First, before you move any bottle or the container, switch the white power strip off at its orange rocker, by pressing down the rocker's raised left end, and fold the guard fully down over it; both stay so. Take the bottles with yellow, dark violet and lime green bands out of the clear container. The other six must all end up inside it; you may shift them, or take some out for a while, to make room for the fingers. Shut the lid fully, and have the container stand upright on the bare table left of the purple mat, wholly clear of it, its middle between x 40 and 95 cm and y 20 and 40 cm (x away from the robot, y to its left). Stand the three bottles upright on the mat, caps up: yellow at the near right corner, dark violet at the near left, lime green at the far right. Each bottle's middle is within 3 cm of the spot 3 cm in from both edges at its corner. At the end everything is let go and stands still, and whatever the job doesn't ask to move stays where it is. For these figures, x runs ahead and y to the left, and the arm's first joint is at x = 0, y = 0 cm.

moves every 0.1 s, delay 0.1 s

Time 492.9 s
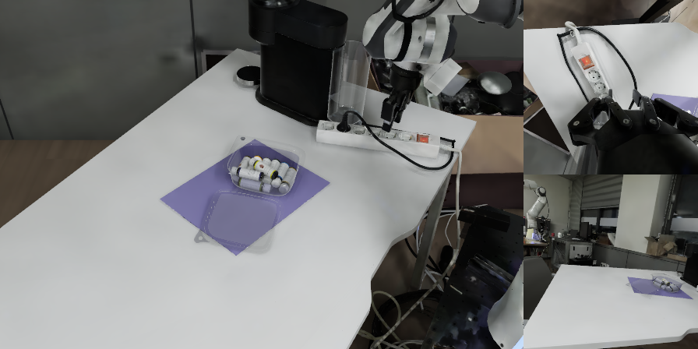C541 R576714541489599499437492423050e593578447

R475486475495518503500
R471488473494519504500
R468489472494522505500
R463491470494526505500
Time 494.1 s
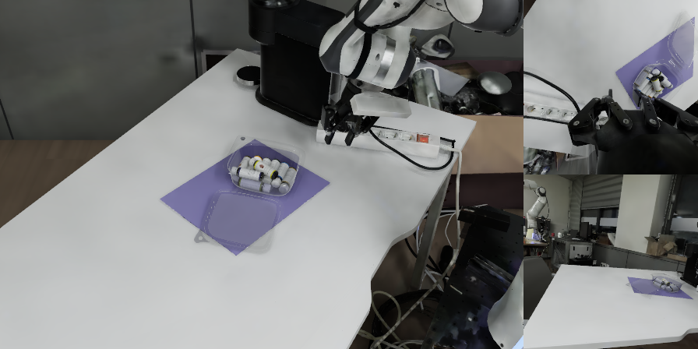C541 R542716525472596502405473483050e585577440

R467508476496526504500
R476507481497520502500
R480507484497517502500
R483506487497516502500
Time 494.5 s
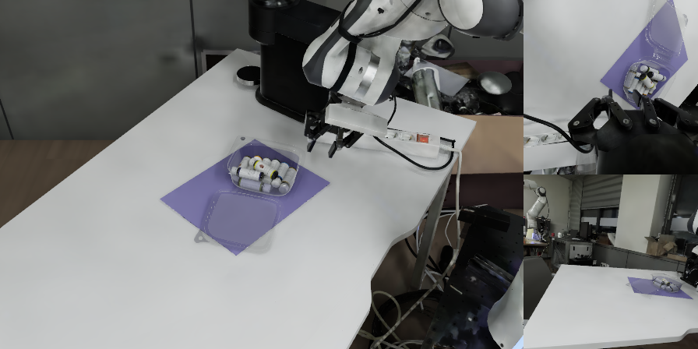C541 R533718519469595506405469504050e582577438

R484505488497515502500
R486504489497513501500
R487503490498511501500
R491501492498508500500
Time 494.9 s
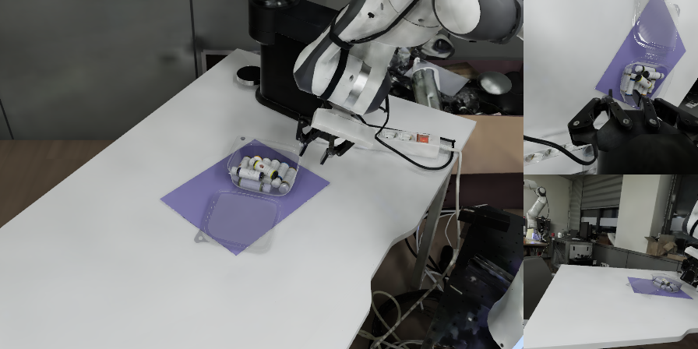C541 R528720517467594508407467517050e580578437

R492501493499507500500
R492501493499507500500
R491502493498507501500
R490502492498507501500
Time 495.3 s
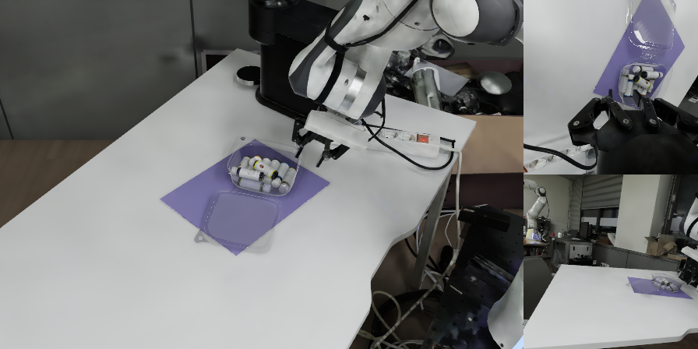C541 R526721516467594509409466522050e579579437

R491502493498506501500
R493501495499505500500
R494500497499504500500
R495499497
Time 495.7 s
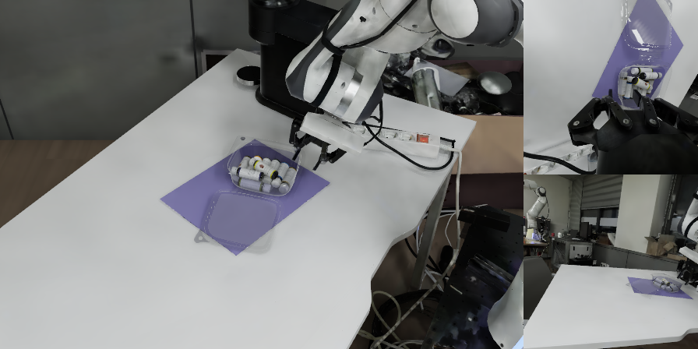C541 R525722515467594509410465525050e578579437

R496499498
R496498498
R496498498
R496498498
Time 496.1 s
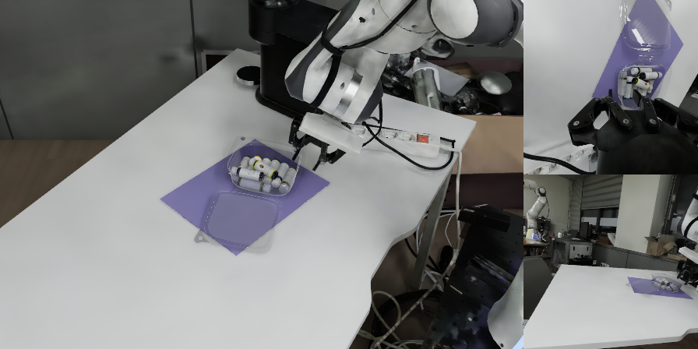C541 R524722515467594509410465527050e578579436

R498499499
hold
R502499501
R502499502
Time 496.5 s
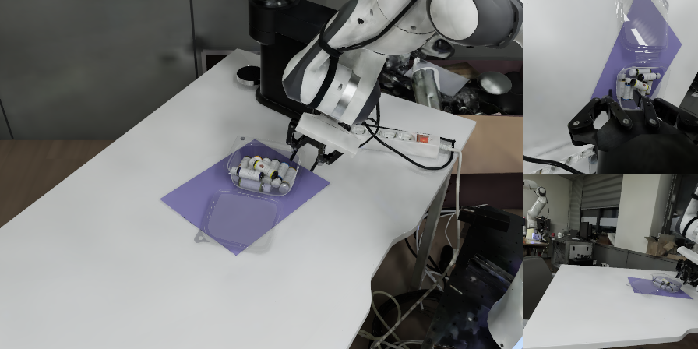C541 R524721514467594510410465528050e577579436

R502499501
hold
hold
hold
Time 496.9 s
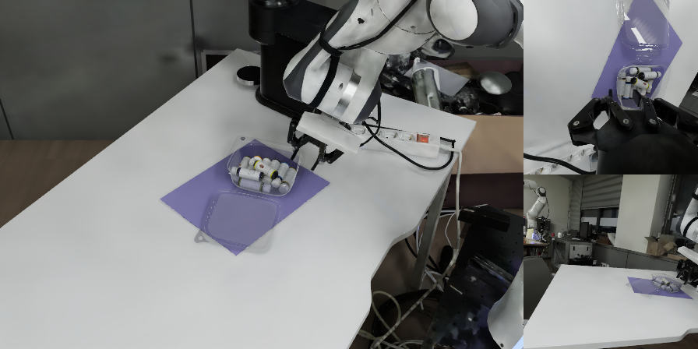C541 R524722515467594510410466528050e577580436

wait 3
R498508501
R496516502500498500500
R492525504
R489533505
R488533506
R489530507
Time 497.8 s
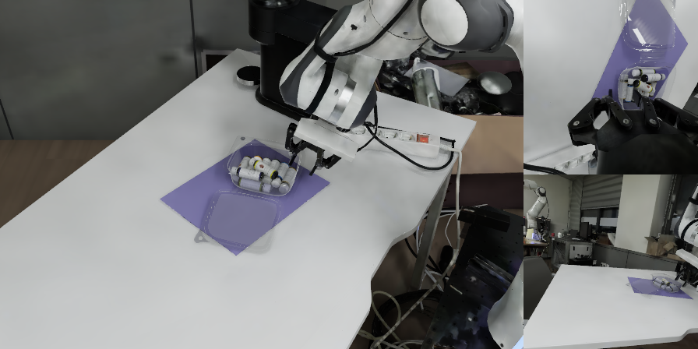C541 R522729514468594508409467527050e574583439

R492521508
R494512508
R495506507
R496502505
